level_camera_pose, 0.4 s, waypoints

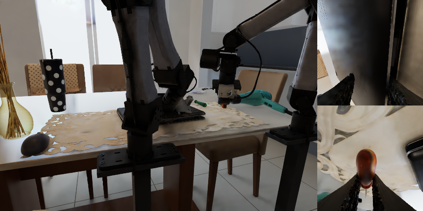R 267 187 751, 9 94 33, -97 1 23, 18. L 9 232 709, -27 68 69, 18 73 -65, 43. Camera 268, 0 26 97, 100 0 0
R567547438509594533403501523018 L502558427473568569518573435043

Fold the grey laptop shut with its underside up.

R567547438509594533403501524000 L502556429472563572522578441043
